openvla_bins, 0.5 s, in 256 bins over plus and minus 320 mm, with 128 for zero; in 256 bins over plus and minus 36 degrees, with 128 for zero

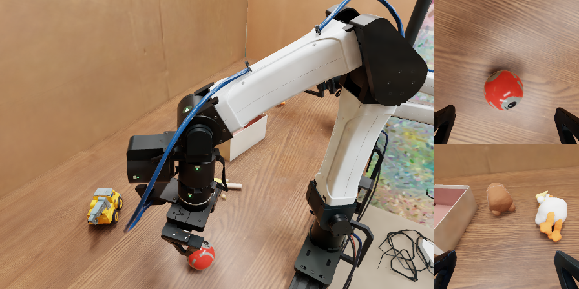R 316 -206 946, -80 4 60, 53 -42 73, 93. L -43 163 526, -7 79 61, 27 -57 77, 93. Camera 541, 0 -81 -58

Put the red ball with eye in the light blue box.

128 128 128 128 128 128 255 132 145 139 131 116 112 255
